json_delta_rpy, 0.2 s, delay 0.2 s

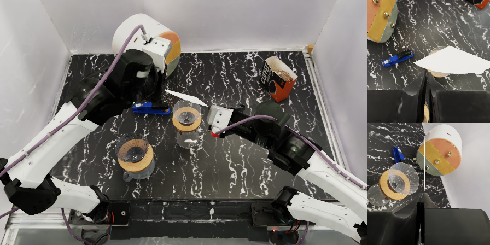R 218 -64 321, 56 82 -15, 65 -32 68, 0. L 265 68 369, 77 -40 -49, -46 -89 1, 0. Camera -210 -15 952, 52 4 -85, 1 -100 -4

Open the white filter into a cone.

{"right": {"position": {"x": -0.7, "y": 0.8, "z": -1.3}, "rotation": {"roll": -0.1, "pitch": -0.1, "yaw": 0.2}}, "left": {"position": {"x": 0.0, "y": 0.1, "z": 0.3}}}
